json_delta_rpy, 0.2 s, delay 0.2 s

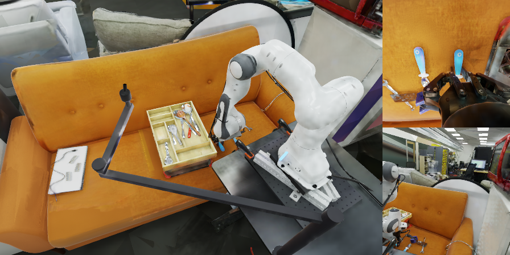R 417 67 14, -4 2 -100, 18 98 1, 28. Camera -259 655 1265, 55 -31 -78, -49 -87 0

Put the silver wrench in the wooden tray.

{"arm": {"position": {"x": 1.6, "y": -11.0, "z": 34.7}, "rotation": {"roll": -0.2, "pitch": 0.1, "yaw": 4.5}}}
